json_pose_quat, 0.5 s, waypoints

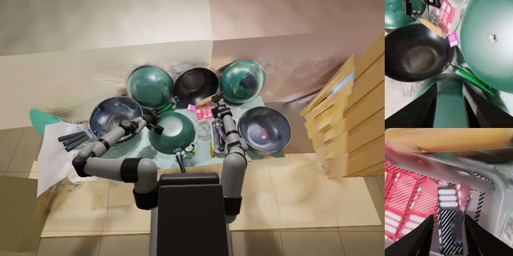R 625 -191 36, 53 24 -81, 42 -91 1, 38. L 481 159 220, 55 -61 -58, -39 43 -82, 32. Camera -157 -1 1313, 46 -2 -89, -2 -100 1
{"right": {"position": [0.625, -0.191, 0.036], "rotation": [0.062, -0.930, -0.207, -0.298], "gripper": 0.038}, "left": {"position": [0.481, 0.159, 0.220], "rotation": [0.163, -0.322, 0.828, -0.429], "gripper": 0.032}}

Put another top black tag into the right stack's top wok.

{"right": {"position": [0.626, -0.191, 0.034], "rotation": [0.061, -0.931, -0.206, -0.295]}, "left": {"rotation": [0.163, -0.322, 0.828, -0.428]}}
